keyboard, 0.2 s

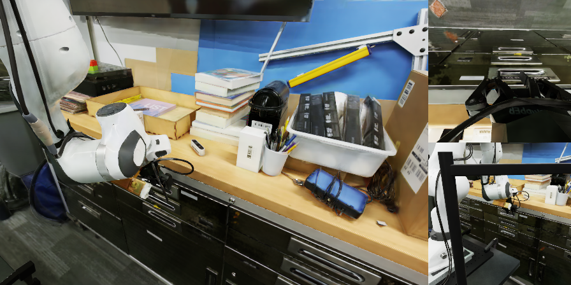R -161 486 576, 19 93 33, -87 0 50, 53. Camera 732, 2 47 88, 100 -5 0

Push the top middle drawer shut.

> a1 x1
